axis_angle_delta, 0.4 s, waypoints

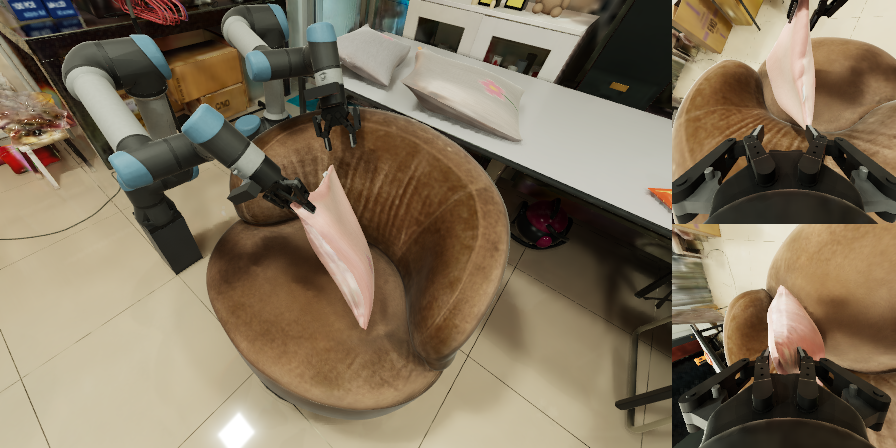R 698 -81 721, 56 40 -72, -74 -14 -66, 36. L 613 156 756, 50 -21 -84, -83 -40 -39, 66. Camera 1063 -428 1229, -40 53 -74, 75 66 6

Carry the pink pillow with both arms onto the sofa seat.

right position: -6.4 -3.0 -6.7; rotation: 0.50 -0.82 -0.28 18.1; gripper: 0.2
left position: -0.7 0.4 2.2; rotation: 0.07 -0.92 0.39 0.2; gripper: 6.6
